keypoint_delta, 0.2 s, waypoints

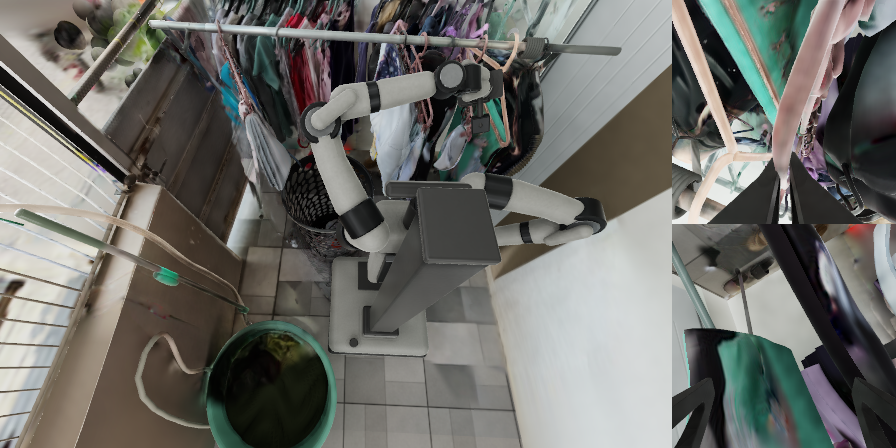R 387 978 574, 5 62 78, -86 -37 35, 89. L 383 539 673, 39 71 59, -91 37 16, 5. Camera 1606, -2 89 45, 100 2 0

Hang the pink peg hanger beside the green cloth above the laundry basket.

L500478498505497499495502500
